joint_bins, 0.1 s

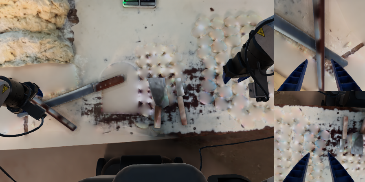R joints -124 -81 113 -89 57 -89 -71, 355 -325 202, -19 -2 -98, -9 100 -1, 43. L joints -34 92 -32 -103 -88 -81 15, 326 403 64, -2 -3 -100, -81 59 0, 57. Camera 188 4 892, 20 -1 -98, -3 -100 0

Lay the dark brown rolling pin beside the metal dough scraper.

128 128 128 128 128 128 128 108 128 127 125 129 127 131 128 145
